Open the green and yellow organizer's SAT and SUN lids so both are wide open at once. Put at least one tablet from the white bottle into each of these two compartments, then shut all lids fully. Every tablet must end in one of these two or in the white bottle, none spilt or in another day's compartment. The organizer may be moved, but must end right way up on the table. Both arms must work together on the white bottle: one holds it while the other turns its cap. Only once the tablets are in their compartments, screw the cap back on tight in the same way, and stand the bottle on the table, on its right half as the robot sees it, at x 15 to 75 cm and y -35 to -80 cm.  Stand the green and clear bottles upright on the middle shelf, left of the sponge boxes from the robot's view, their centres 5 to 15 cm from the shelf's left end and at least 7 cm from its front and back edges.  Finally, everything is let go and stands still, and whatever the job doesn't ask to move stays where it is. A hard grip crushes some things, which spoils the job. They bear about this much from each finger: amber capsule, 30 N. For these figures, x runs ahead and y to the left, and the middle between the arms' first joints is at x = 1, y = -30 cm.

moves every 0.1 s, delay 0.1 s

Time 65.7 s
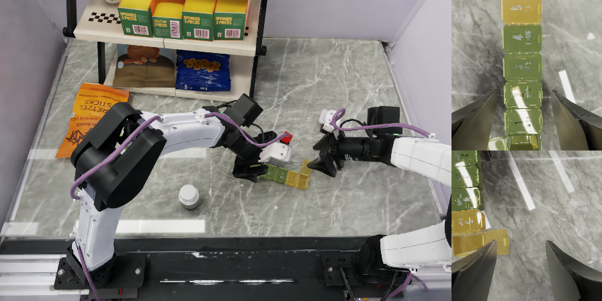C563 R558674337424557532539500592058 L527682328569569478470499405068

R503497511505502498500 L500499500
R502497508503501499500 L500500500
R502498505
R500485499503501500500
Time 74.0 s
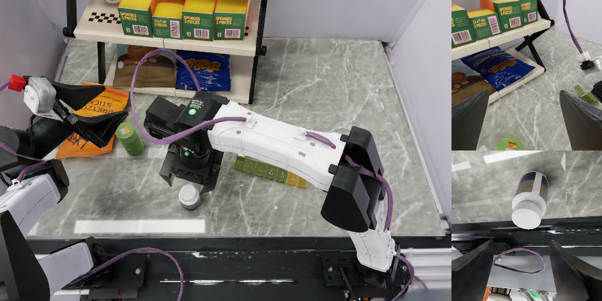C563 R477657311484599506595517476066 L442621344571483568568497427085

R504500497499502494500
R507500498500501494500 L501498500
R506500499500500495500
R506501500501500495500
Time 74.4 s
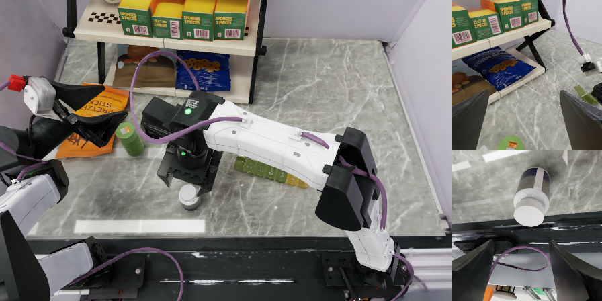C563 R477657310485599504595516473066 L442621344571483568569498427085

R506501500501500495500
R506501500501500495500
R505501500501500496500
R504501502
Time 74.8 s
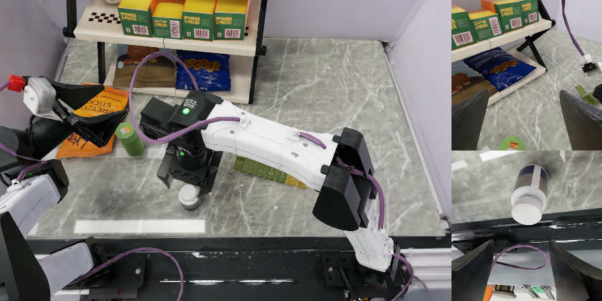C563 R478657309488599503596513473066 L442620344571483568569499427085

R503501503
R502500503
R500500502
hold
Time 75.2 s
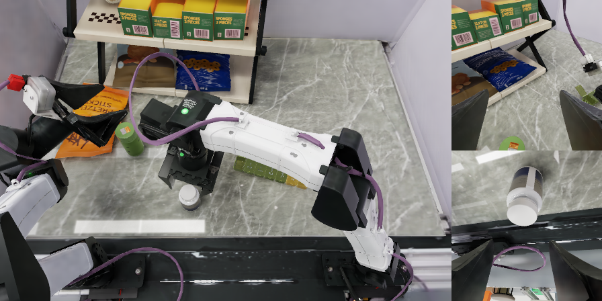C563 R479657309490599504596511473066 L442620345571483568569498427085

hold
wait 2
R497509501499500499500
R496516501498500497500
R496519501498500496500
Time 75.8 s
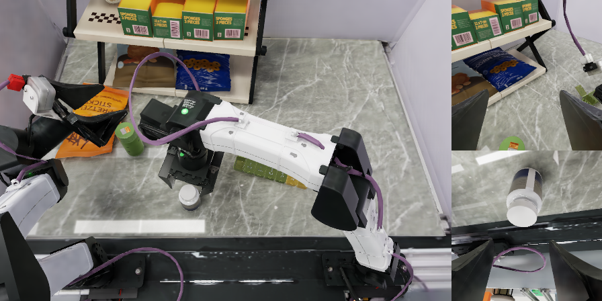C563 R478659310491600504596510473066 L442620345571483568569498427085

R497520500497499496500
R499516498497499496500
R499511498498499497500
R500508498
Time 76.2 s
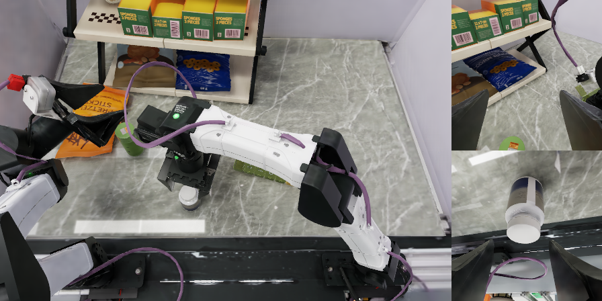C563 R477665310494600502596506473066 L442620345571483568569498427085

R501508497
R502509497498499497500
R502511497498499497500
R502513497498500497500
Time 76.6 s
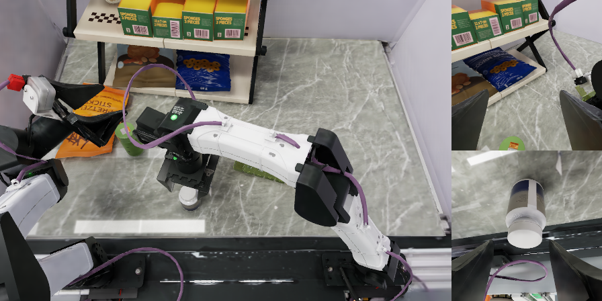C563 R477666310496600501596504473066 L442620345571483568569498427085

R502509497498500497500
R501504497
R501503497
R501502497
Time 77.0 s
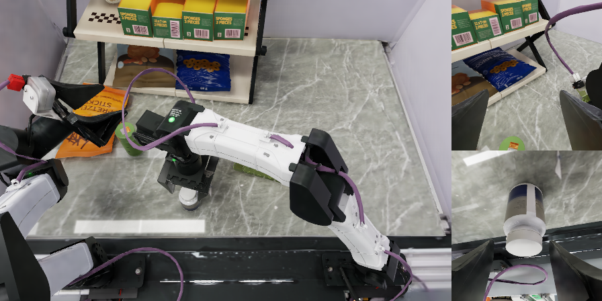C563 R477669310497600500596503473066 L442620345571483568569498427085

R502501497
R502500498
R502500498
R501500498
hold
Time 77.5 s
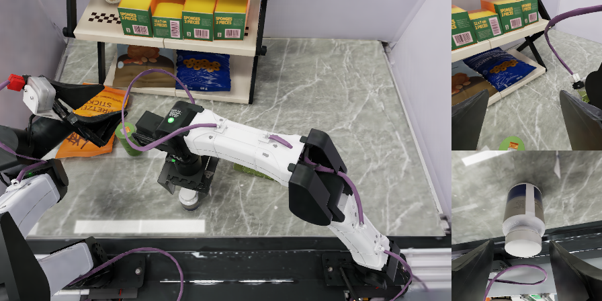C563 R477669310498600500596502473066 L442620344571483568569498427085

hold
hold
hold
hold
R500500500500500501460
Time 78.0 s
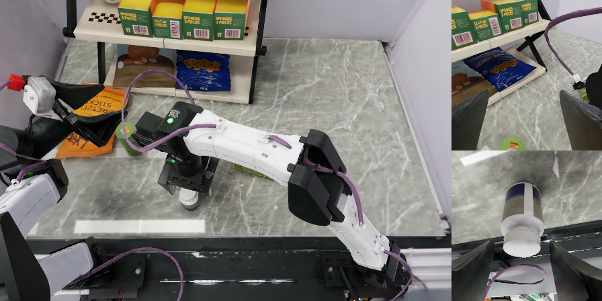C563 R477669310499600500596501473060 L442620344571483568569498427085

R500500500500500501460
R500500500500500501460
R500500500500500501464
R500500500500500501464
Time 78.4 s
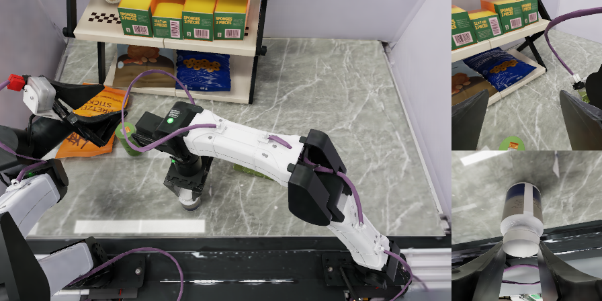C563 R477669310499600500596501473038 L442620344571483568569498427085

R500500500500500501464
hold
hold
R500487501500500502490
R499474502501500503490
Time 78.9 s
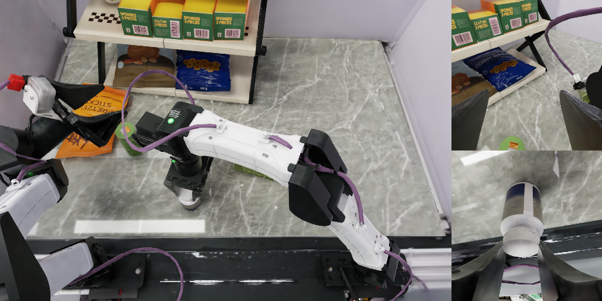C563 R477669310498600500596502473038 L442620344571483568569498427085

R504460502502501509490
R510447503502502515490
R510449503502502515490
R514449505501502521490 L513500497500505500500
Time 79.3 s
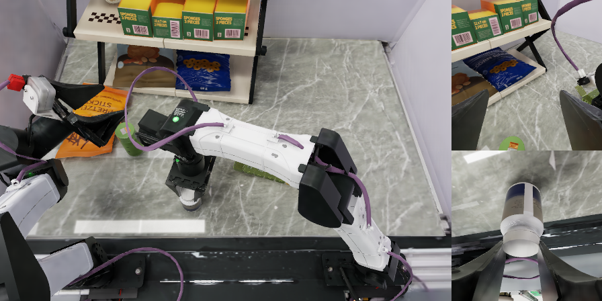C563 R481659308490599500596510472038 L442620344572483568569498427085

R517457510500504525490 L526500495500510499500
R523469508498503525490 L539500490500514500500
R519467509498503526490 L546500487500517500500
R507465510500501527490 L542501488499516499500
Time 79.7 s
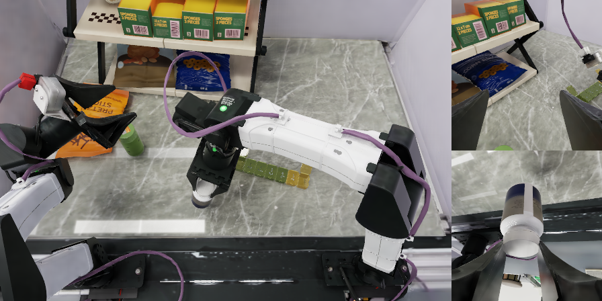C563 R491651308472596499590525465038 L453620342580483557558499418085

R505467508500500527490 L541502485499516499500
R508469507500500526490 L541502484499516499500
R509471506500500524490 L539503484498515500500
R510467507500501525490 L539504481498516500500
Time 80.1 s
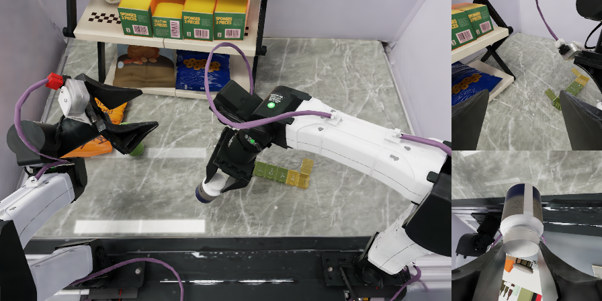C563 R497647309457590498583539461038 L465619337588482544545500411085

R510465507500500526490 L538504479497516500500
R510467506500500524490 L536504479498515500500
R511467506500500525490 L536503477498516500500
R511466505501500525490 L536503475498516500500
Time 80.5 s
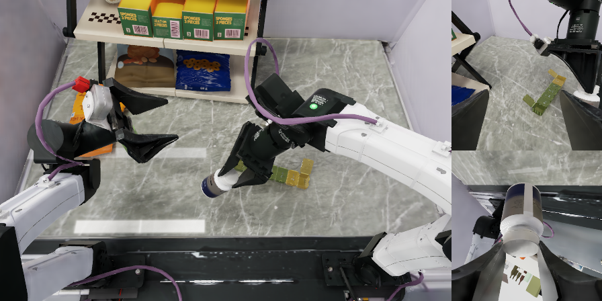C563 R503640310441580498573553457038 L476619330594483529529500404085

R511468504500499524490 L533503475498515500500
R513466504501499525490 L533503473498516500500
R513464504501499526490 L532504471498516500500
R513467503501499525490 L529503472498515500500
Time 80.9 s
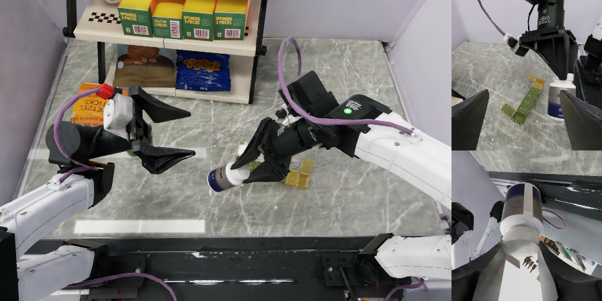C563 R510634311425566500558565451038 L488619319598483510510500401085

R517463503501499527490 L525503474498513500500
R520459503501499530490 L521503477498512500500
R524457503500500531490 L514503484498508500500
R523456502501500531490 L508503492498505500500
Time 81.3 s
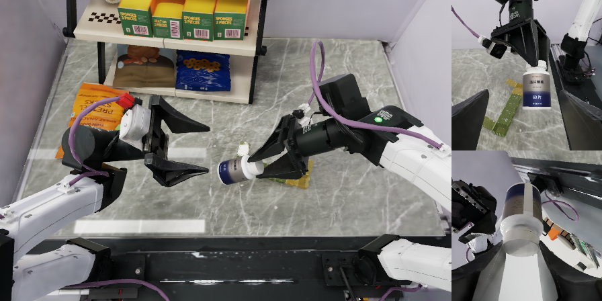C563 R518628312412548504539575447038 L493619312598482499499500400085

R516460500501498526490 L504503498
R512463499501497525490 L503503499
R509465500501497524490 L503503499
R508469500501498522490 L502503499
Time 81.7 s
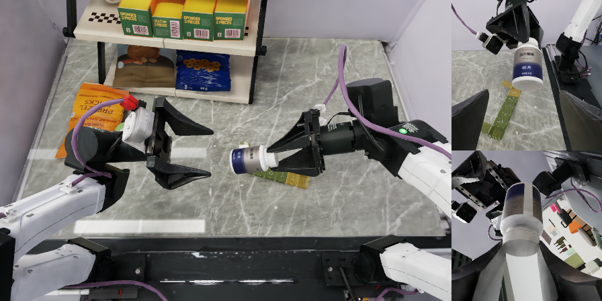C563 R522622313405530506522580444038 L494619312598482498498499400085

R501473500502497517490 L502503499
R495476501504497513490 L501502500
R492481501504497509490
R491486501504497507490
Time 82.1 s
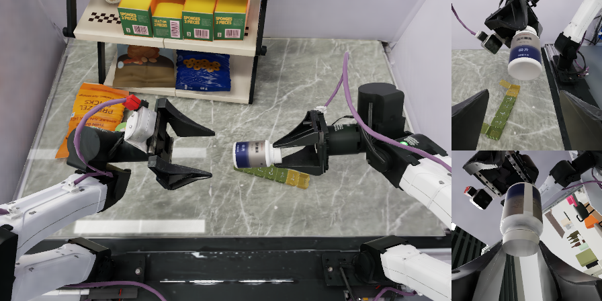C563 R522618313402521507513581444038 L494620312598483498497498400085

R489487500504497506490
R489489500504497505490
R492491502504498504490
R495493503503499503490
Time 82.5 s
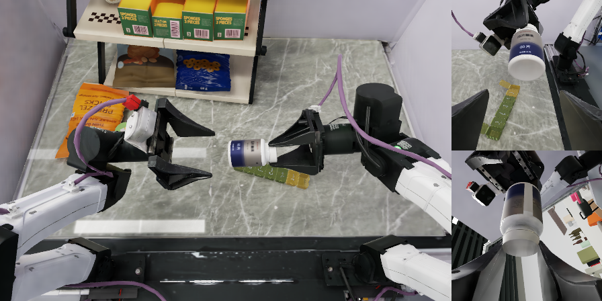C563 R520617312402517505512582445038 L494620312598482498497498400085

R497495504503500502490
R497496504503500501490
R497496504503500501490
R497496504503500501490
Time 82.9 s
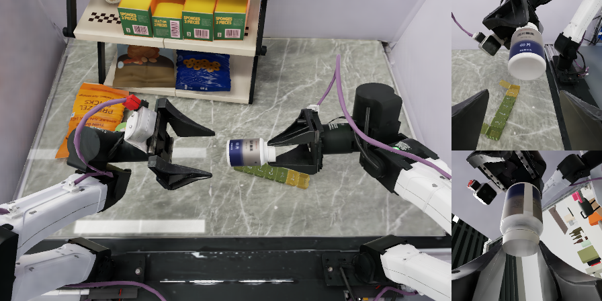C563 R519616312401516505511583445038 L494620312598482498497498400085

R498496503503500501490
R499496503
R499496502
R499497501
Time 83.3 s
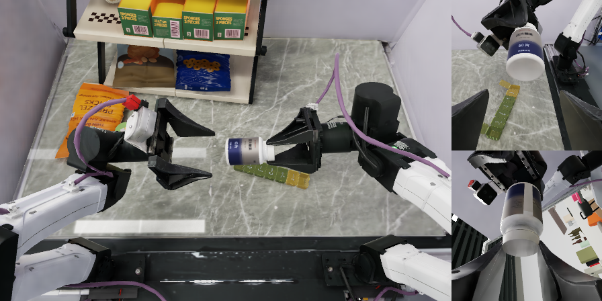C563 R519616313401516505511583446038 L494620312598482498497498400085

R500497501
R500497501
R500497501
R500497501
R500497501
R500497500
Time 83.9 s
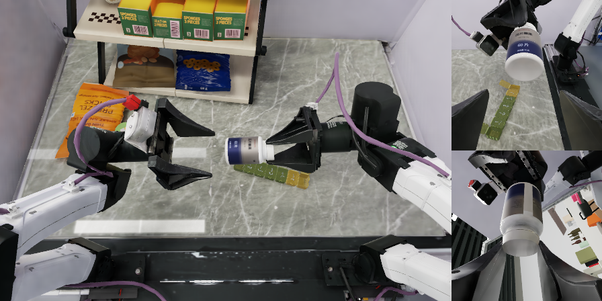C563 R519616313401516505510584447038 L494620312598482498497498400085

hold
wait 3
R496501500 L505500500
R492502500 L509499500
R488503500 L513498500
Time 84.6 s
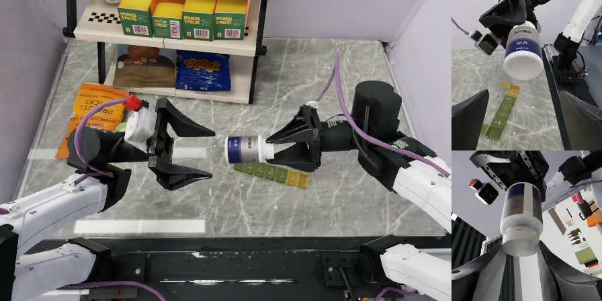C563 R518616313401516504511584447038 L496620311598483495495498400085

R486503501 L515496504
R490503502 L511495507500496500500
R491503503 L510495508500495500500
R492503503 L508496509500495500500
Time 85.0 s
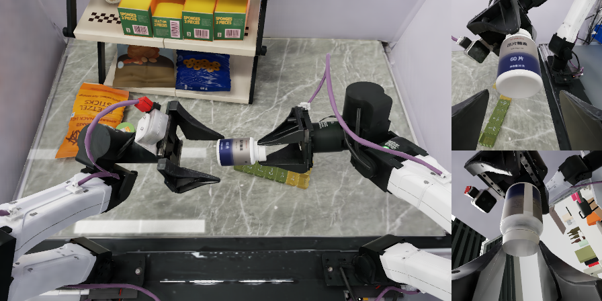C563 R515616313401516504511584446038 L499620310599484494494497400085

R491504502 L509495507501495499500
R490505502 L506494507502496499500
R490505502 L503494506502496498500
R491505502 L501494507502496499500
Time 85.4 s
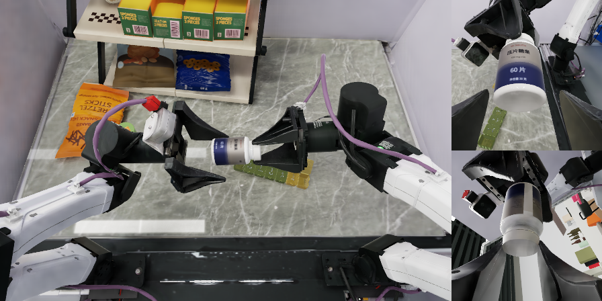C563 R512616313401516504511584446038 L501620310599484495494496400085

R494504502 L501494506502496499500
R497503501 L501494506502496499500
R498503501 L500494505502497498500
R499503501 L500494504502497498500
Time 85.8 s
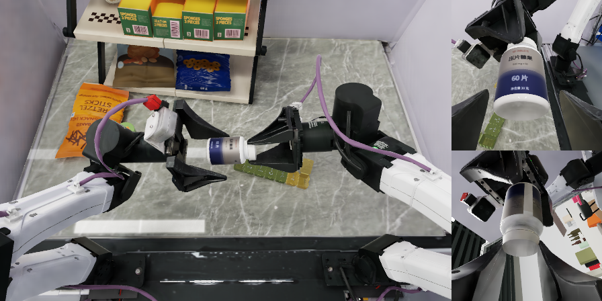C563 R511616314401516505511584447038 L501620311599484497496496400085

R499503500 L499495502502498499500
R499504500 L499495501
R499504500 L500496500
R500504500
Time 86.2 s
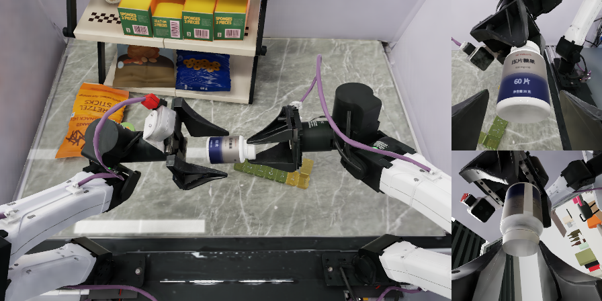C563 R510616314401515505510585448038 L501618312599483498498499400085

R500505499
R501505499 L500503500
R501505499 L500502499
R501504499 L500502499
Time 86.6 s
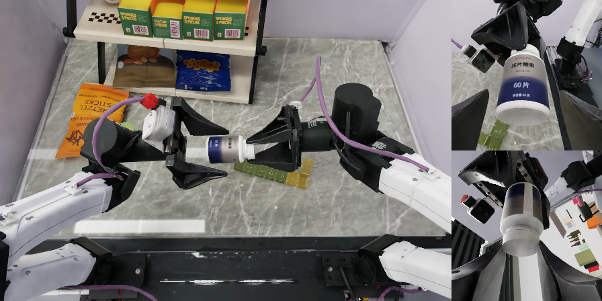C563 R510617314401515505510584447038 L501619312599483499498498400085

hold
hold
hold
hold
L500501499500501500460
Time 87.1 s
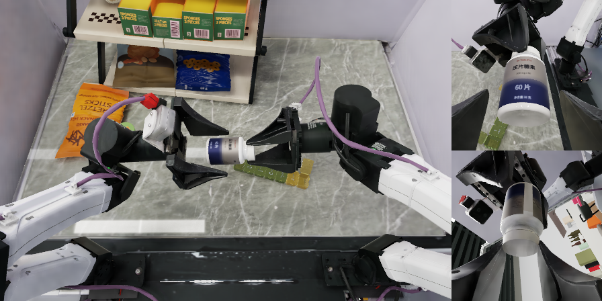C563 R510617314401516505510584447038 L501619312599483499498498400081

L500501499500501500460
L500501499500501500460
L500501500500500500460
L500501500500500500460
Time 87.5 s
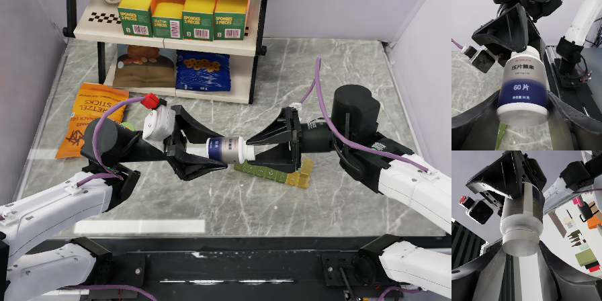C563 R510617314401516505510584447038 L501619312599484498498498400051

L500501500500500500460
hold
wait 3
R500500499519496499490
R500500499539493499490
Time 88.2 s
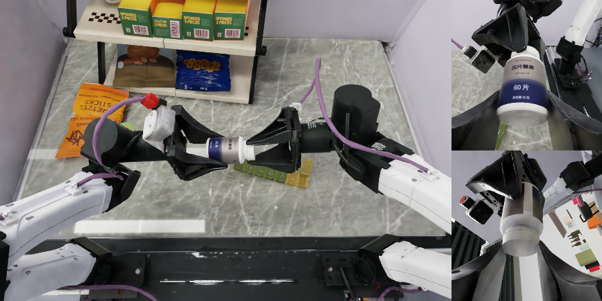C563 R510618314401516505511587452038 L501619312599484498498498400050

R500499499557490498490
R500498500568488498490
R499498501572487498490
R499498501574486497490
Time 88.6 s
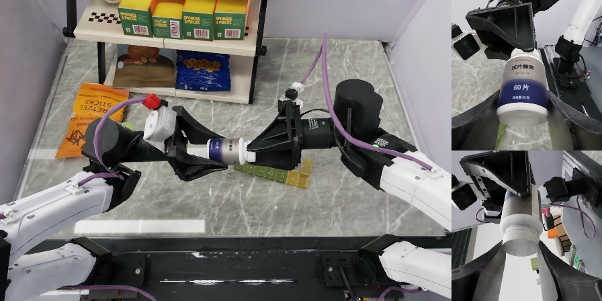C563 R510617313401515504515599508038 L501619312599484498497498400050

R499499501575486497490
R500499500576487497490
R500500501576488497490
R500500501576488497490
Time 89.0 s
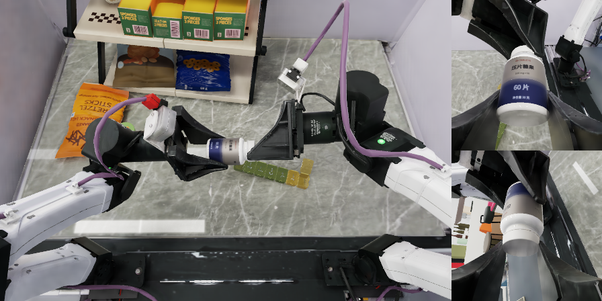C563 R510616312401515502513576564038 L501619312599484498497498400050

R503500501555491497490
R506499501534495497490
R508499501517498497490 L499498501
R510499501508499497490
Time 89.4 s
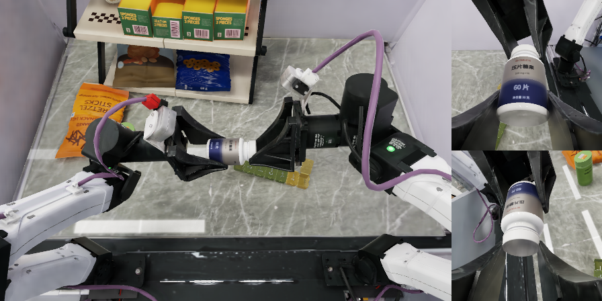C563 R511616311401516502508539592038 L501620312599484498497497400050

R510498500503500498490
R511498499 L500498500
R512497499 L500498500
R511497499
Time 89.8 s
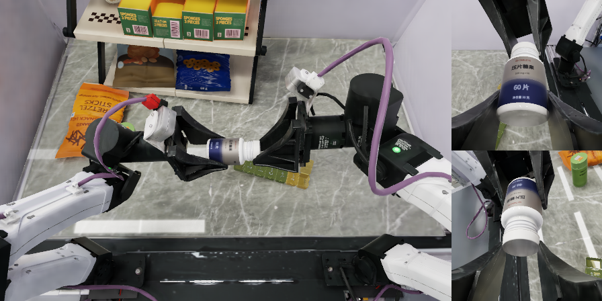C563 R513617311402517502509538592038 L501619312599483499498498400050

R511494498
R511492498 L500502499
R508492497503498500490 L500503499
R506492498503498500490 L500503499
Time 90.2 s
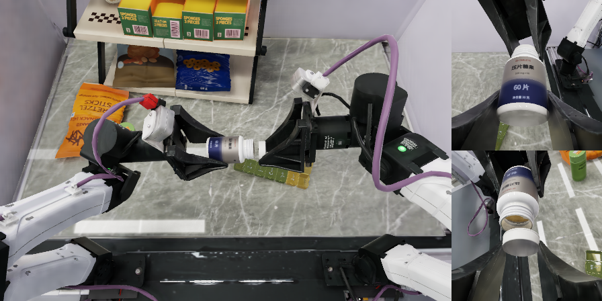C563 R516617312402518503510539591038 L501618312598483499499499400050

R503491498503498500490 L501503499
R502490499503499501490 L501503498
R502489500503499501490 L501503499
R502489500503499501490 L500502499
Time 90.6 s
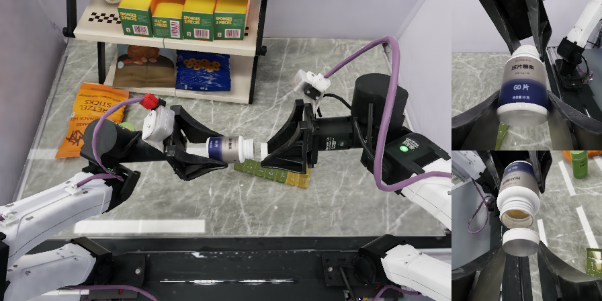C563 R516618311402519501509539591038 L501618312598483499499499400050

R501489500503499501490 L500502499
R501491500 L500502499
R500496499
hold
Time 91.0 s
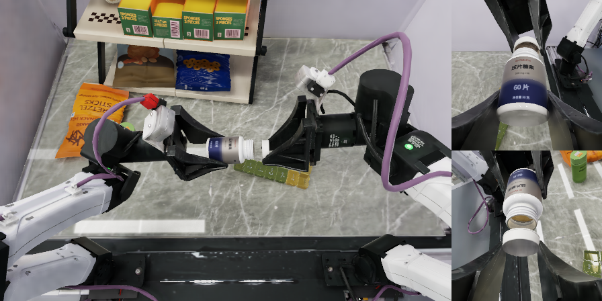C563 R517615311402518501508537593038 L501619312599483499498498400050

hold
hold
hold
R514502506501502499490
R528504511502503498490
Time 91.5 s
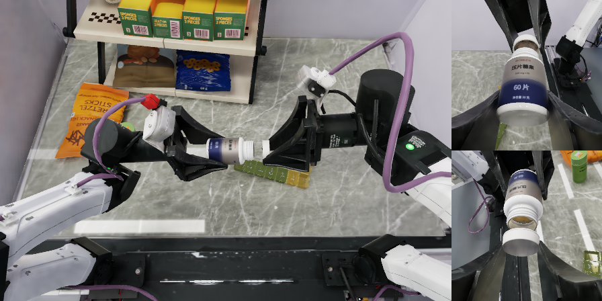C563 R518615312402518502509537593038 L501619312599484498498498400050

R527504509502503498490
R523511513503502496490
R518519515504502493490
R520526523505503491490
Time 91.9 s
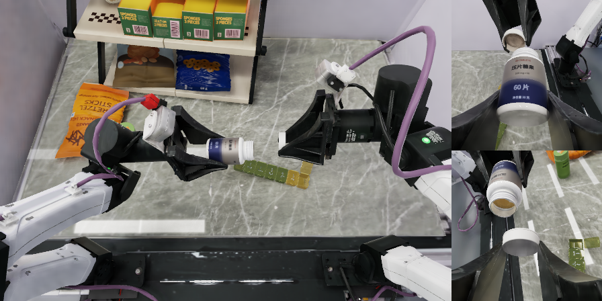C563 R525617316403521508514533593038 L501619312599484498498498400050

R516524522504504492490
R518527521504503492490 L508501505499498498490
R521528521505504491490 L515502510498495498490
R527531527506506489490 L523502515497493497490
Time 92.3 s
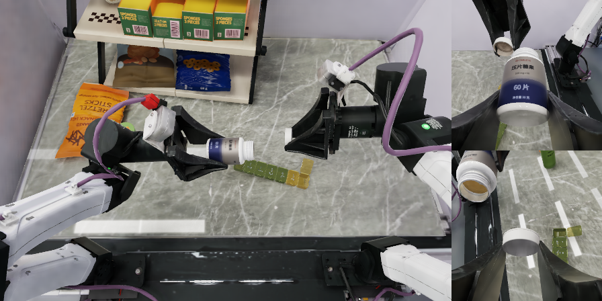C563 R532624324405528514522527594038 L503621312599484499498495400050

R521526521504504491490 L519499515498492496490
R523527519504503490490 L523497521500488495490
R526528518504503489490 L527496526501484495490
R532532521505504487490 L535496529501481494490
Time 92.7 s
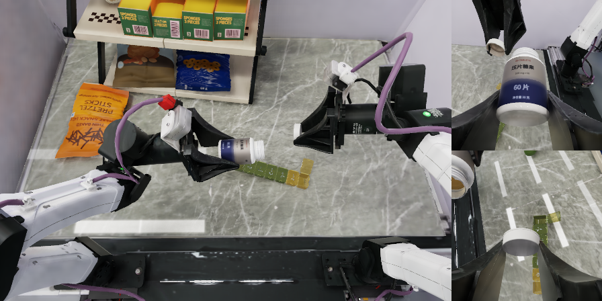C563 R539631331408535520528520594038 L511624315598484507505490401050

R525528515503503489490 L527494527502483495490
R526529511503501489490 L525497527502481495490
R529530510503500489490 L525498527503480496490
R536533512503500488490 L531501526503479496490
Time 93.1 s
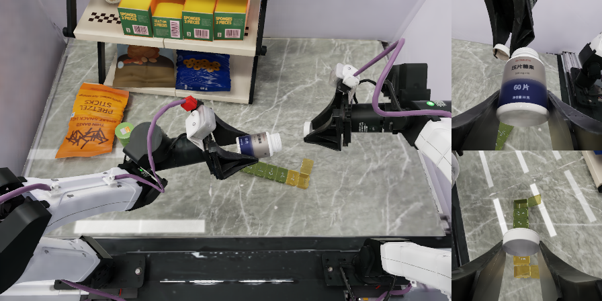C563 R546637335412541523531514594038 L518627319597484519517487402050

R529528508501500490490 L524499522503482497490
R529528503500498490490 L522501520503482497490
R531528500501497490490 L522502517504482498490
R537531501501497490490 L528507514503482499490
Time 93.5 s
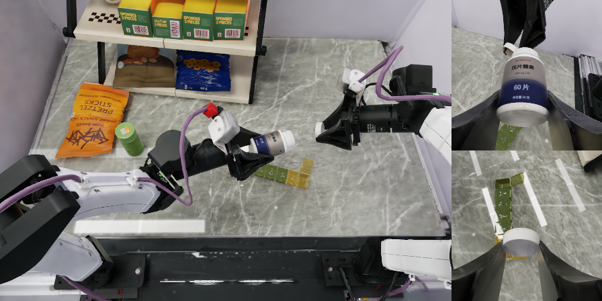C563 R556643338416548525533508594038 L526633322594488532530486406050

R529528498499498491490 L522504511503485499490
R529527493499495492490 L519505510504484499490
R530525490499494493490 L518506508504483500490
R537529489499493493490 L523511505504482501490
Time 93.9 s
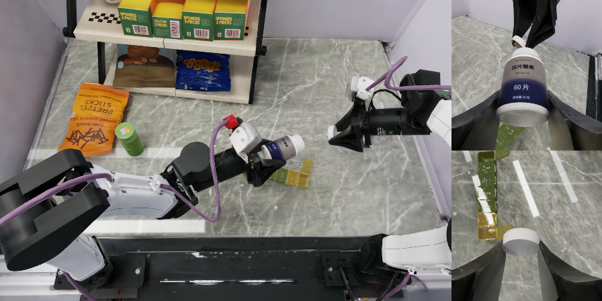C563 R568651340420554525532502595038 L533642322590494544543487411050

R529525489498495494490 L518506504504486500490
R521521485497493496490 L515509503505484501490
R516516484498493497490 L514511501505483502490
R518516484497493498490 L517515496506483503490
